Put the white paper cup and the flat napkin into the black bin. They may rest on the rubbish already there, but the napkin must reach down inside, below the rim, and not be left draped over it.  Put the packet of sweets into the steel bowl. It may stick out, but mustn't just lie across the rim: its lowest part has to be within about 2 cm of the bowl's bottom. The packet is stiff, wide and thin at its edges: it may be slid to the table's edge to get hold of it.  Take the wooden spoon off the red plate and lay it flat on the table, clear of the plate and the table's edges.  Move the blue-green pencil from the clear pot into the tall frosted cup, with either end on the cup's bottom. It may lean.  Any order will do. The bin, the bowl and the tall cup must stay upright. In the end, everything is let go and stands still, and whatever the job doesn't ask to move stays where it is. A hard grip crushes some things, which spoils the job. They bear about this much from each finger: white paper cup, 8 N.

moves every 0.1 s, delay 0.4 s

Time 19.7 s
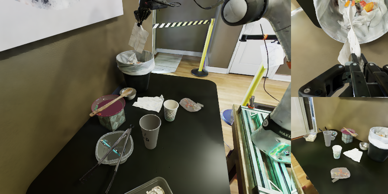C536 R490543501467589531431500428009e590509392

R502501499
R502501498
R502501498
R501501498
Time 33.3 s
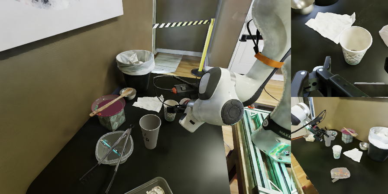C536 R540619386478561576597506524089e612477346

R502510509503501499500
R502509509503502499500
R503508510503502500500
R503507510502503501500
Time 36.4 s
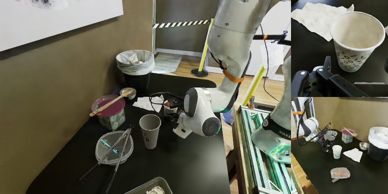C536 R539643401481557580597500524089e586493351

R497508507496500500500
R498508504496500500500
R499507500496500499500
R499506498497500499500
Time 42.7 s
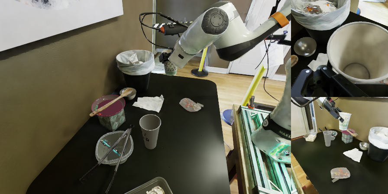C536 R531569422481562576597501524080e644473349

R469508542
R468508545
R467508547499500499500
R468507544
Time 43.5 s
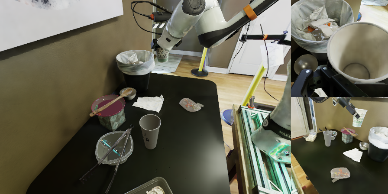C536 R521563445481563576597501523080e631474354

R466509548
R468509544
R467509546500499499500
R466509548
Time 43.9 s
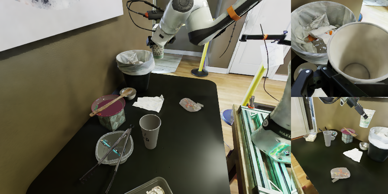C536 R516563457481563575597501523080e622476358

R468509545
R467509547
R466511547
R467511544
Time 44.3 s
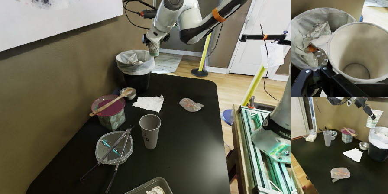C536 R510563468481564575597501523080e613479363

R465512545
R464513546
R465513542500499499500
R465518543
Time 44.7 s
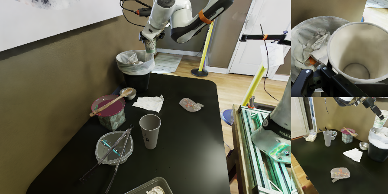C536 R505563480482564575597501523080e605484368

R465523544
R469523536
R470531533
R470537530
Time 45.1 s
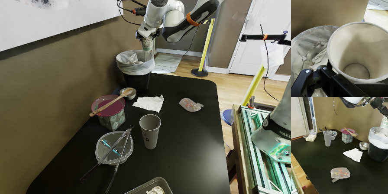C536 R500563492482564575597501523080e598490374

R472543526
R473546523
R476547517
R478544513
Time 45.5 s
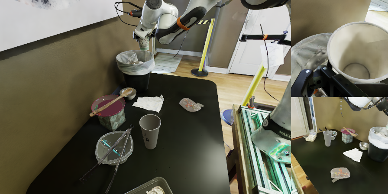C536 R495567502482564575597500524080e592498381

R481536509
R483531507
R485527505
R486525504
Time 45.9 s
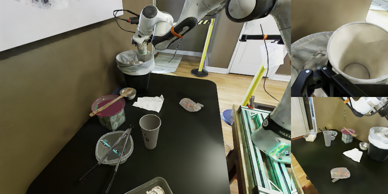C536 R491577507483564575597499524080e587505386

R487524503
R488523503
R489523503
R489522503
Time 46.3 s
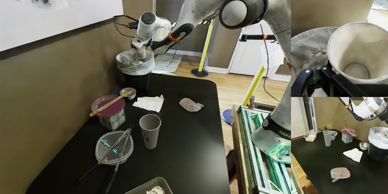C536 R489583509482565574597498525080e585510388

R490521503
R490520504
R490517503
R490515503
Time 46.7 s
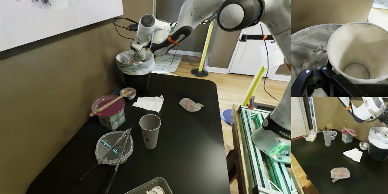C536 R489586509482565574597498525080e584512388

R490514502
R491513502
R491513502500501502508
R491514502500501502508
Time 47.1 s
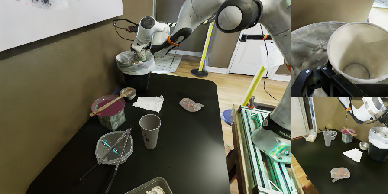C536 R489588509482565574597499525080e584513389

R492512502500500501506
R493509501
R496504501
R498500501
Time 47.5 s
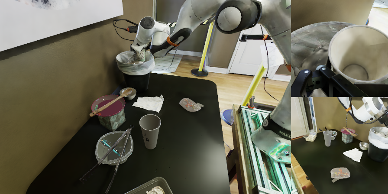C536 R488588509482565574597499524085e583514389

R500498500
R501497500
R501499499
R501500498
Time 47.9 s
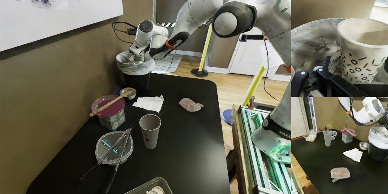C536 R486592510482565574597500524088e582517390

R502500498
R502500498
R502499498
R502499498
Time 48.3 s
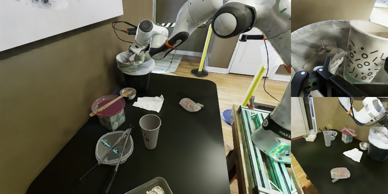C536 R486591510481564574597501524088e582517390

R502499498
R502499498
R502499498
R502499498
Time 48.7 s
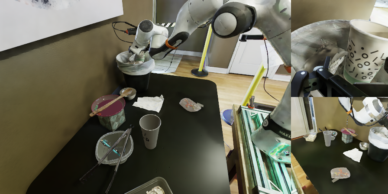C536 R486591510481564574597500524088e582517390

R502500498
R502500498
R503500498
R503501499
R502501499
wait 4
R502491492
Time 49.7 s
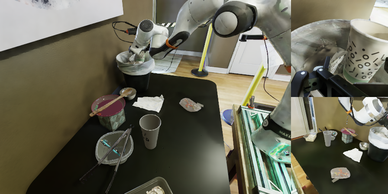C536 R486591510481565574597500524088e582516390

R504483483
R506475475
R508470470
R510469466
R513470465499504501500
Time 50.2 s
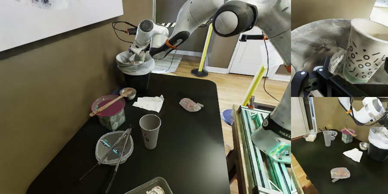C536 R486591509481565574597500525088e583515390

R510475460496506503462
R507480456493508504462
R505487462492508504465
R499496460488510506474
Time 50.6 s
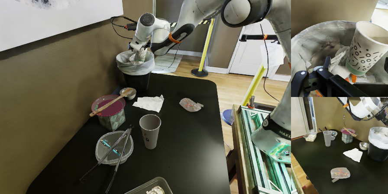C536 R486582501480565574596500527088e585507385

R494504459485512508483
R492507465486512508492
R488509463485513508500
R486510462483514509500
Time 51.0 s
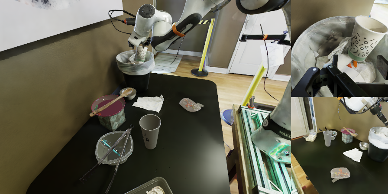C536 R487575489481568571597503523062e589499379

R488508468485513508500
R486507467485514508500
R484506466484515508500
R485505472486514507500
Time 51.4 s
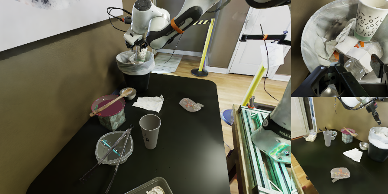C536 R484576477483576563598511513050e590496376

R481505470486515506500
R479506468485516506500
R480506473486515506500
R477507471485516506500
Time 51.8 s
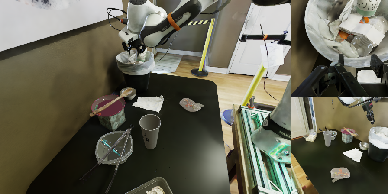C536 R481579465484584553598518501050e590495374

R476510469484517505500
R477510475486515504500
R473511473486516504500
R471513470485517504500
